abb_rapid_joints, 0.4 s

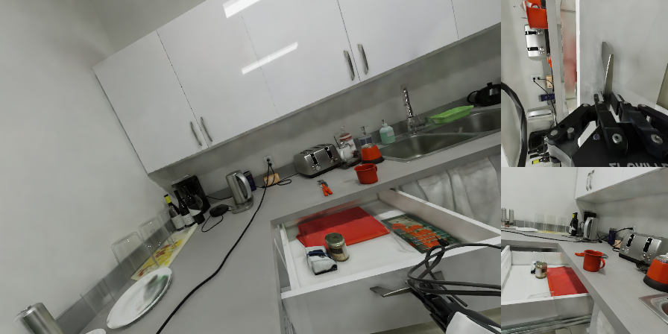R joints 71 49 -21 -118 -66 117 70, 473 226 -79, 65 -69 -32, -22 23 -95, 15. Camera 390 633 413, 77 -62 -14, -62 -68 -38
MoveAbsJ [71.0,48.6,-20.6,-117.6,-66.2,117.3,69.5], vmax, fine, tool0;
g_MoveTo 14.8;

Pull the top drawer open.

MoveAbsJ [70.7,48.6,-20.3,-117.5,-66.1,117.0,69.3], vmax, fine, tool0;
g_MoveTo 4.2;
